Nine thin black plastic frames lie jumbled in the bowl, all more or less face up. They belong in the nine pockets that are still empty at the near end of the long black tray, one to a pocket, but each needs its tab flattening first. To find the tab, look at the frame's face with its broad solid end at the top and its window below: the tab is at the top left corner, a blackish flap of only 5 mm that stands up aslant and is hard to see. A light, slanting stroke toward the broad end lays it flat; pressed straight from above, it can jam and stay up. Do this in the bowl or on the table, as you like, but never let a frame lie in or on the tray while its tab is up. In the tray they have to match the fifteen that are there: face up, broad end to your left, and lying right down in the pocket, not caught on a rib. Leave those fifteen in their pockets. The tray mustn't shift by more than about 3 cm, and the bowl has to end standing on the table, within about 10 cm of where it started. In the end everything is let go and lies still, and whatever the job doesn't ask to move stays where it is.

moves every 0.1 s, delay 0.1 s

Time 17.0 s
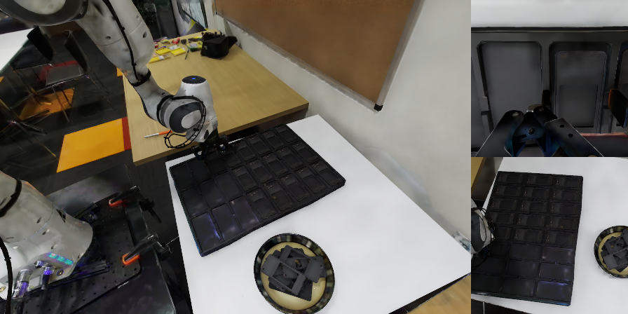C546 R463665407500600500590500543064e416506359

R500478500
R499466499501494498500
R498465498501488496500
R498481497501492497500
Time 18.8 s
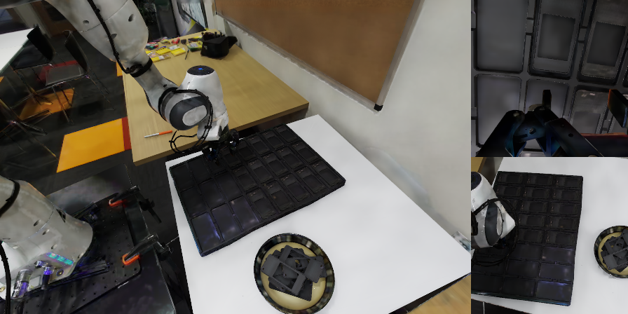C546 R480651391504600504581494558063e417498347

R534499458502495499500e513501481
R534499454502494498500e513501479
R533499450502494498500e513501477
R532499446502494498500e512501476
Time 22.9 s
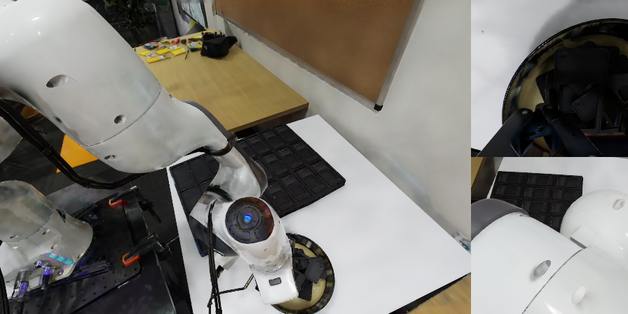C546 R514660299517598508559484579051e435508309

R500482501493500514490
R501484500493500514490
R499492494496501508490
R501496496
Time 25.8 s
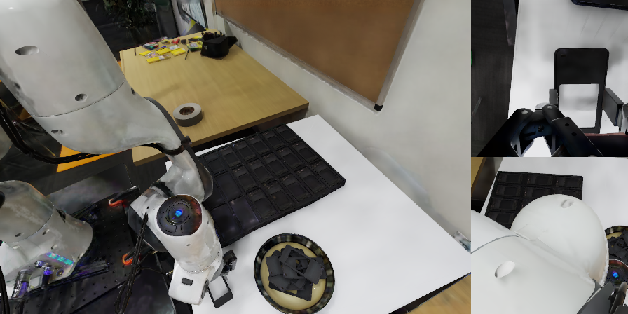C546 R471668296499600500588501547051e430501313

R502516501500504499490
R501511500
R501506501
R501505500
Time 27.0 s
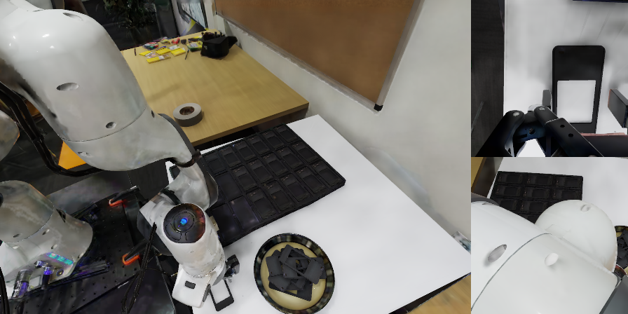C546 R472671297500600500590500543063e434506313

R501499517
R499501511
R498501508
R498502511
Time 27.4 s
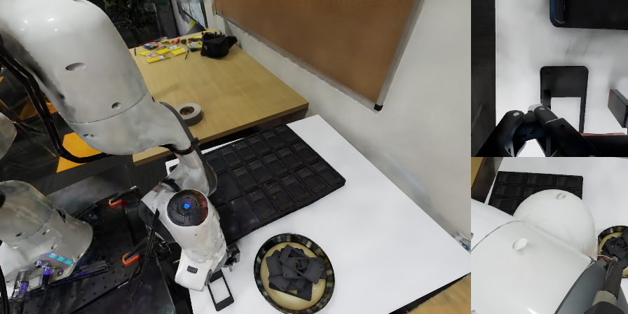C546 R472671303500600500590500543063e433505317

R499502511
R498503506
R498504504
R498504503
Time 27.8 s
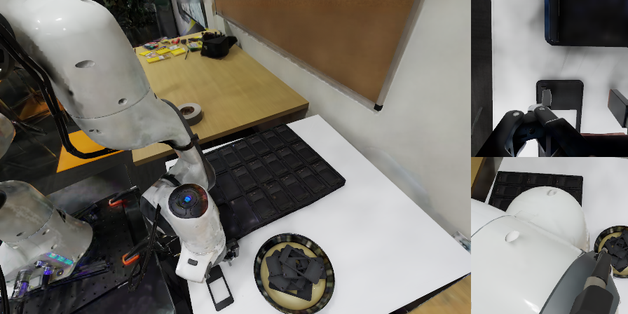C546 R471672307500600500590500543063e433505318

R498504503
R499504503
R499505503
R499506503
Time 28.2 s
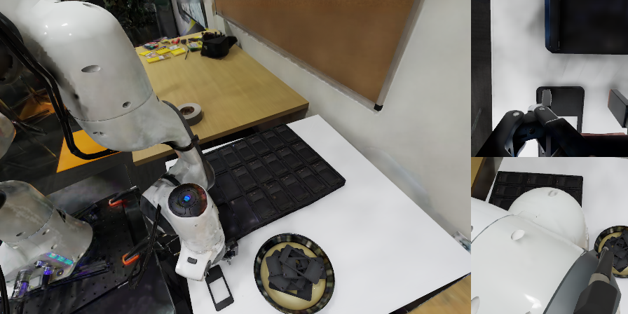C546 R471673308500600500590500543063e434506318

R499504501
R500502501
R500502501
R500502501
R500502501
R500502501
R500502501
R500502501
R500498501
R500493501
R500493492
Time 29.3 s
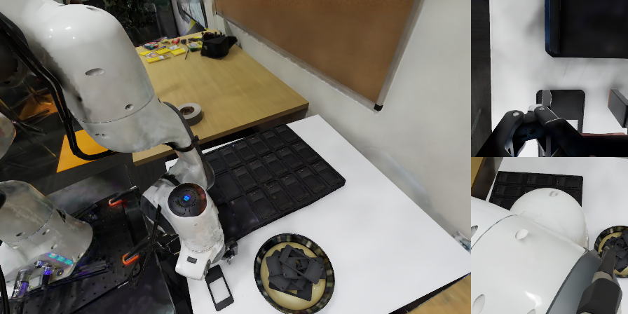C546 R471673308500600499590500543063e434506318

R499494484
R499498478
R500499479
R501500484
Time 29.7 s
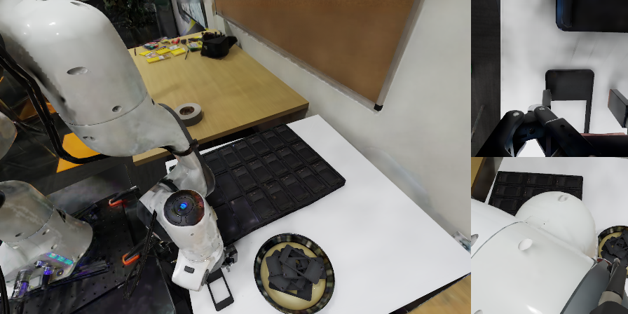C546 R471671301500600499590500543063e433505315

R500502485
R500505492
R500508498
R501507502
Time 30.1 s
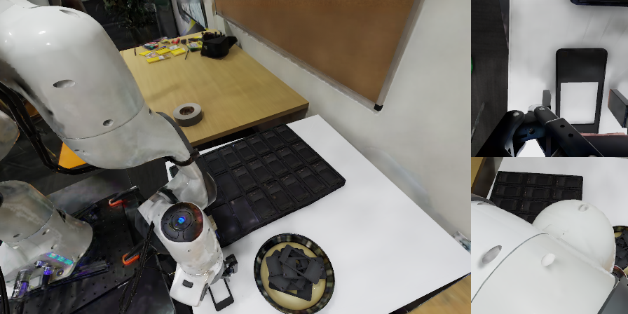C546 R470673297499600500590501543063e434506312

R501505500
R501502499501500500472
R501501500501500500472
R500501501500500500474
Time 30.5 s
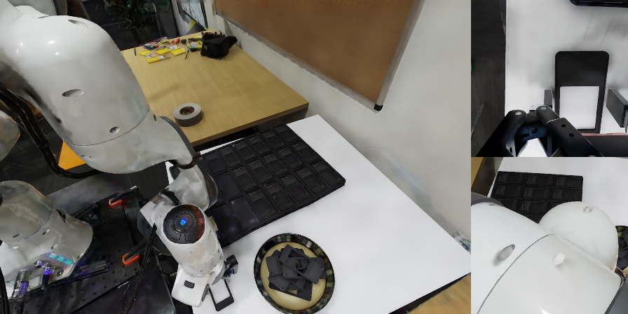C546 R471674297500600500590500543052e435507311

R500501501500500500483
R500501501500500500484
R500501500500500500484
R500490500
R500479500
R499463501
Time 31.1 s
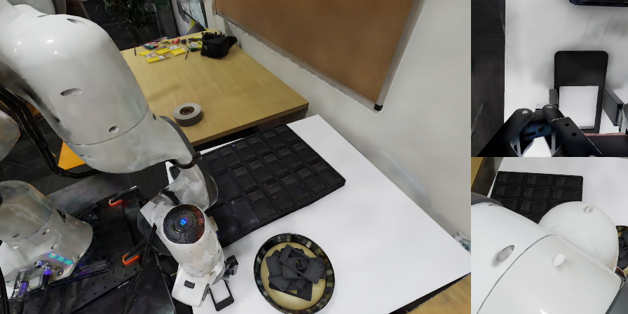C546 R471671297500600500590500543051e432504312

R498456502
R498473501
R498492499
R498504497
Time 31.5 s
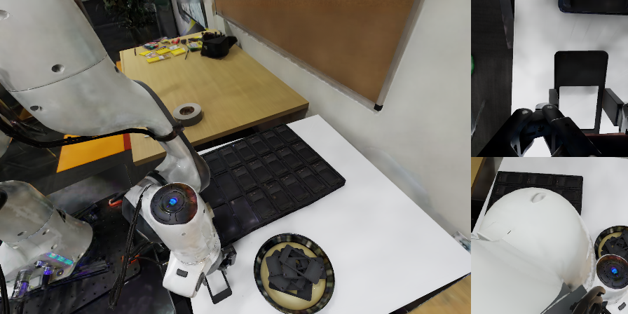C546 R471659298500600500590500543051e424495317

R501501498
R502498501
hold
hold
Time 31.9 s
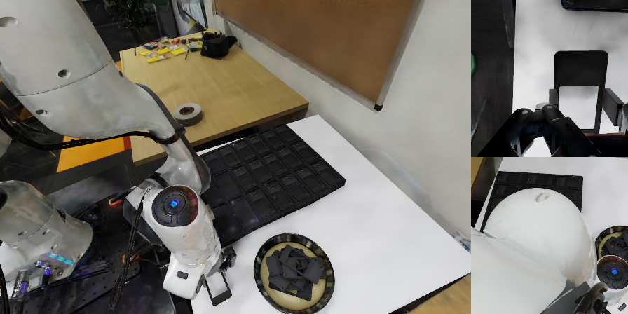C546 R471660297500600500590500543051e424496317

hold
R500499502e499499500
R502499508e499499503
R505500517e500500507
R507500527e500501511
R509501534e500501514
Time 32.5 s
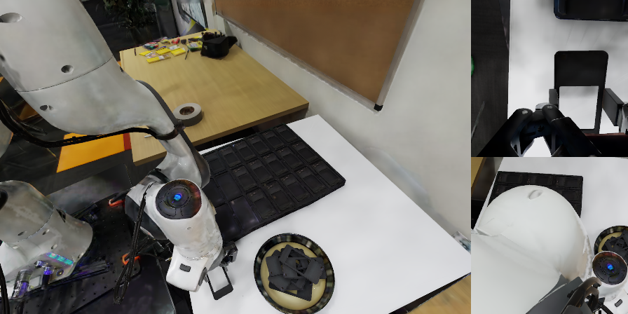C546 R472660302500600500590500543051e424496319

R508501540e500501517
R507501546e499502519
R505502553501500501490e499502522
R503502556e498502523
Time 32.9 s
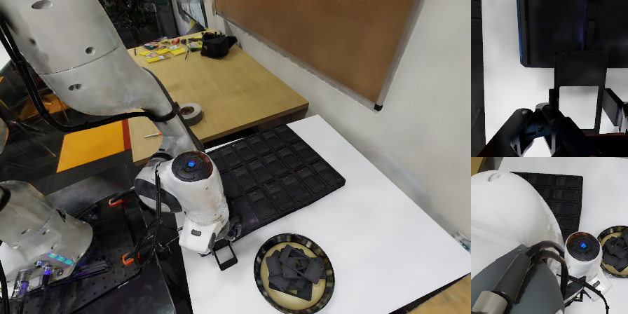C546 R475660323499600501590500544051e423496327

R501501559e497503523
R496501562e495502524
R491501563e493502525
R487501563e492503525
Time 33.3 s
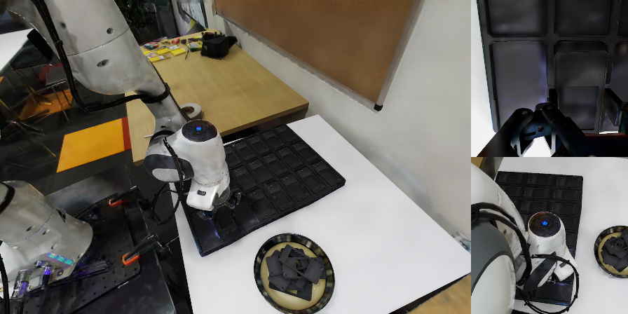C546 R474659345499600502590500544051e421496335

R483501562e491503524
R480501559e490502523
R477501556e490503522
R475501552499500500490e490503520
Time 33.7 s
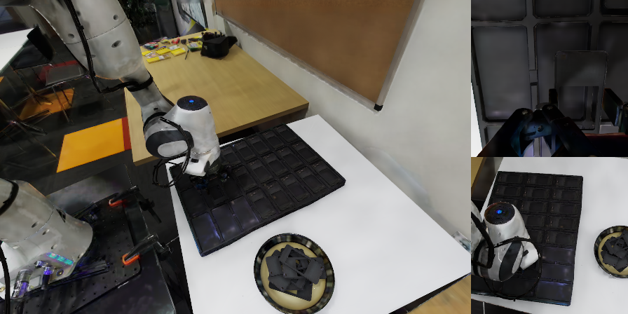C546 R466659371499600501590500544051e416497345

R474501547e489502519
R475501541e490502517
R476501536499501499490e490502515
R478501530e492502512
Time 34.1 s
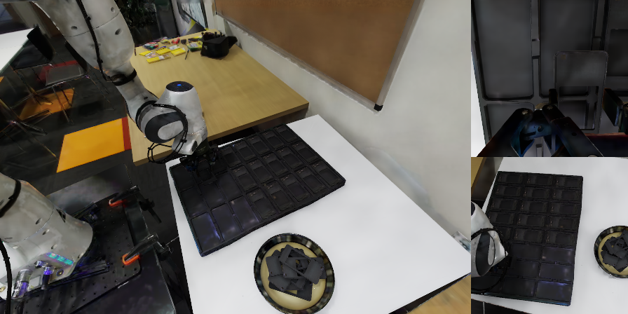C546 R453659392499600501590500544051e411497352

R482501523e493502510
R488501517e496502507
R493502510e498502505
R498502504e500502502
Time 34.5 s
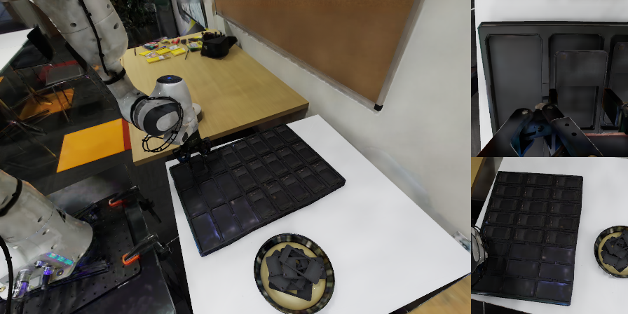C546 R448659399500600500590500543051e409497355

hold
hold
hold
hold
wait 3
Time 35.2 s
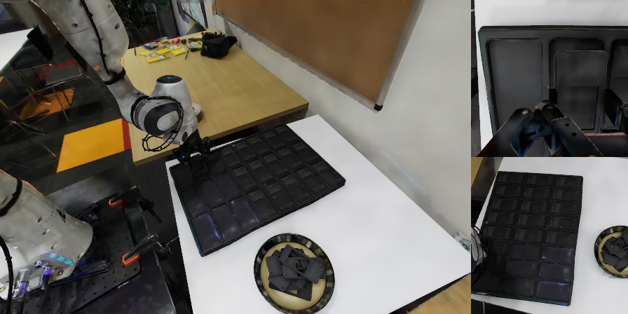C546 R448659400500600500590500543051e409499356

hold
R500507500
R500513499
R500515500
R501510501
R501504501
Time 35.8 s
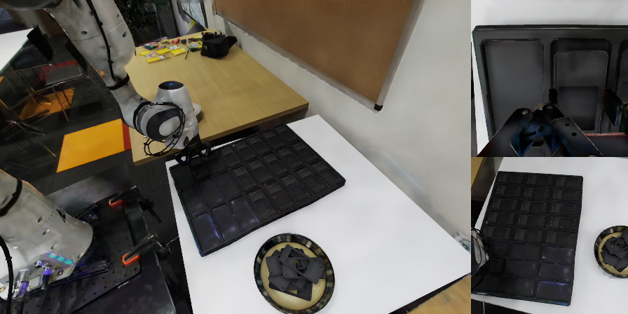C546 R447664400500600500590500543051e411501358

R500503500
R500502500500500500514
R500501500500500500512
R500501500500500500512
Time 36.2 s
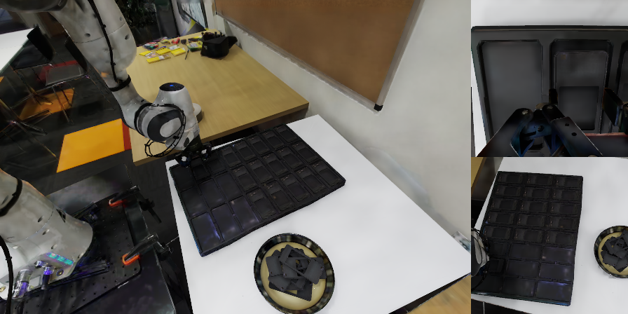C546 R448665400500600500590500543058e412502359

R500501500500500500505
R500489500
R500478500
R499467499501493500500
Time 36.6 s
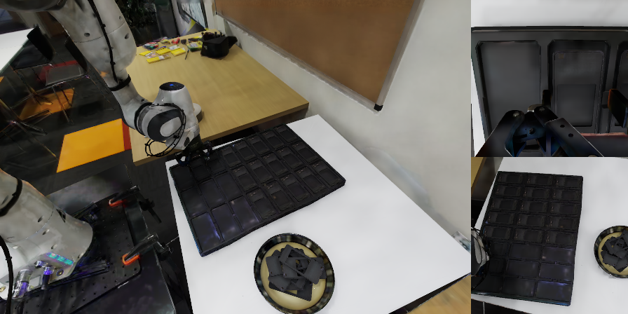C546 R448662400500600500590500543063e410500357

R498464498501486499500
R498480497501491500500
R498494497
R498503500
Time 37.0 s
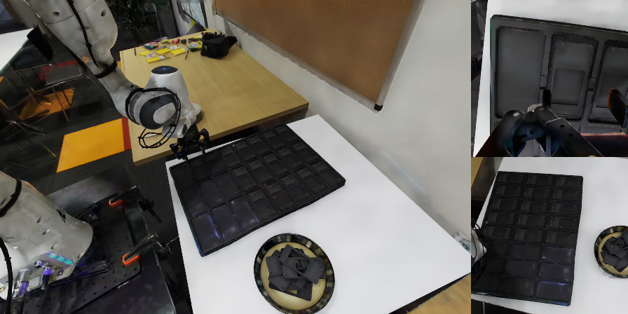C546 R448652399501600501584499554063e406493350

hold
hold
hold
hold
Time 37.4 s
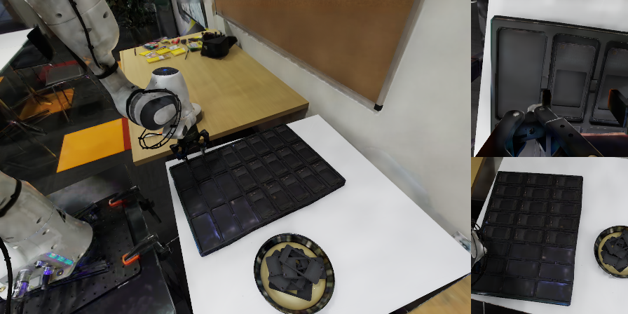C546 R448653400500600501584499554063e407493351

R502500499e500500500
R510500496500499500500e503501498
R522499492500498500500e508502496
R535500487500497500500e513504493
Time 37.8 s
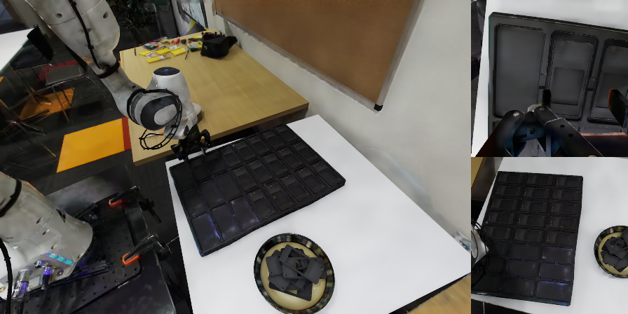C546 R452652398501600502584498555063e408494350

R543501482499496500500e517506492
R549501476499496500500e520508490
R555500470500495500500e521508486
R560499462500494500500e523509483
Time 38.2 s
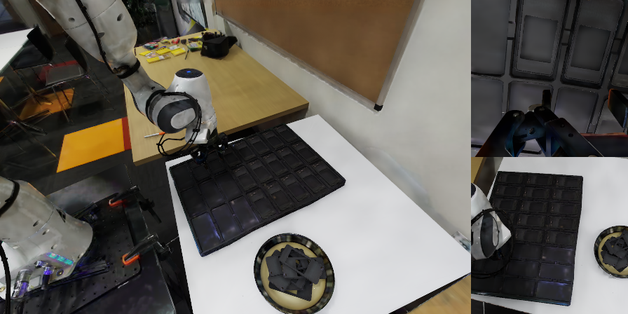C546 R472652388501600502580498560063e415496345

R561499456500494501500e524510481
R561499450500493501500e523511478
R560498443501493500500e523511475
R556498437501493500500e522511473
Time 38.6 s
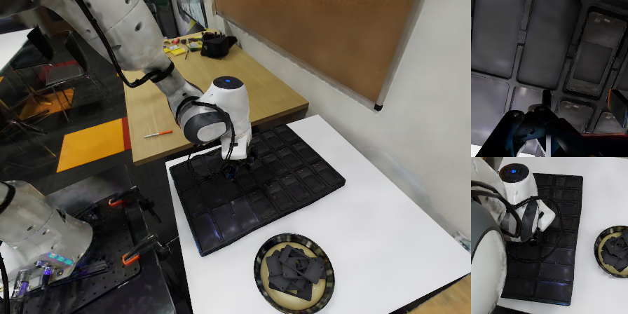C546 R498651367501600502574498567063e424500335

R551498433501493500500e520511472
R547497432502493500500e518512471
R541497430502493500500e516512471
R534498431501493500500e513511471
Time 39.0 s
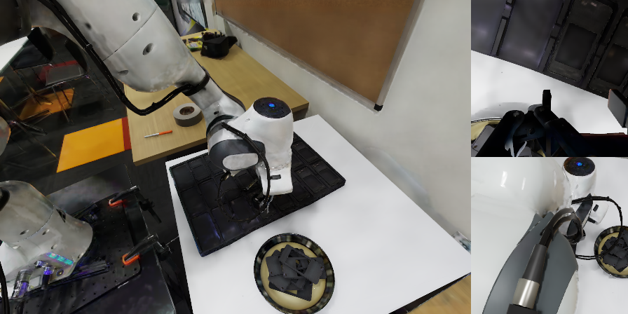C546 R515649341502600504567496574063e431503324

R528497436501494500500e510510473
R523498442501495499500e508510476
R517498448502495499500e506508478
R512498458501496500500e504507483
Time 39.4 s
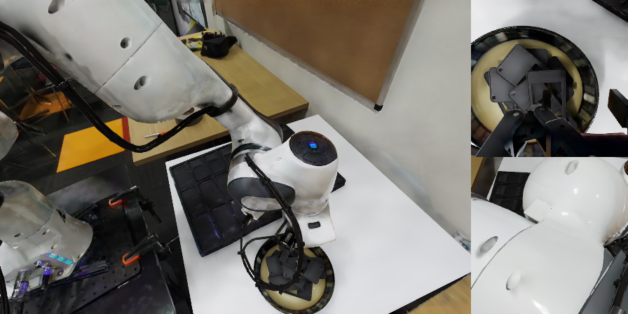C546 R526648313503600506561494579063e435507313

R508499470501497500500e503505488
R505500484e502504494
R501502495e501502499
hold
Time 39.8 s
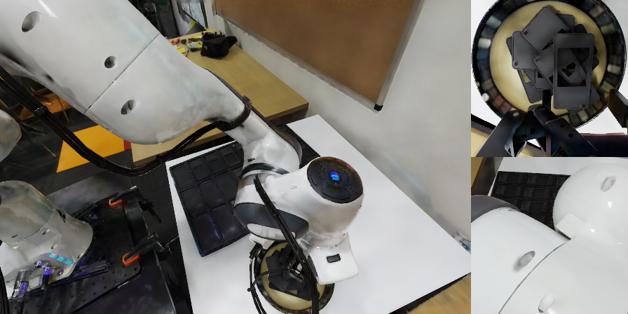C546 R529647302503600507558492581063e435508308

hold
hold
hold
hold
hold
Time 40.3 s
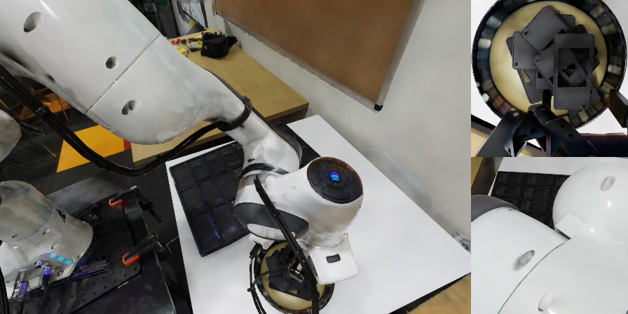C546 R529647302503600507558492581063e436509308

hold
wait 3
R501512501
R503524502499500501500
R504531502499501502500
